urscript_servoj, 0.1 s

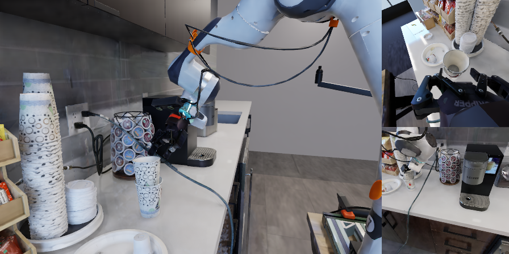R joints -19 25 -10 -108 56 110 62, 601 -129 181, 26 69 -67, 86 -49 -17, 84. Camera 275 543 438, 29 -93 -21, -95 -30 0
servoj([-0.3357, 0.4312, -0.1777, -1.8852, 0.9830, 1.9178, 1.0739])
rq_move(14)

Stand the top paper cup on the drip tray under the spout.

servoj([-0.3371, 0.4286, -0.1707, -1.8917, 1.0078, 1.9284, 1.0446])
